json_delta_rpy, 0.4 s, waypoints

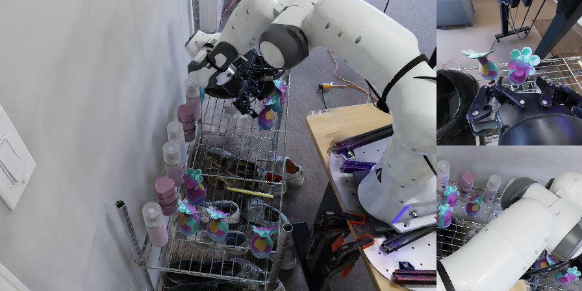R 227 -500 -134, -65 26 -71, 36 93 1, 87. Camera 448 477 856, -5 -64 -77, -100 8 -1

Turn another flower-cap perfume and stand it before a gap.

{"arm": {"position": {"x": -25.3, "y": 12.4, "z": -44.0}, "rotation": {"roll": -0.6, "pitch": 0.5, "yaw": -0.9}}}
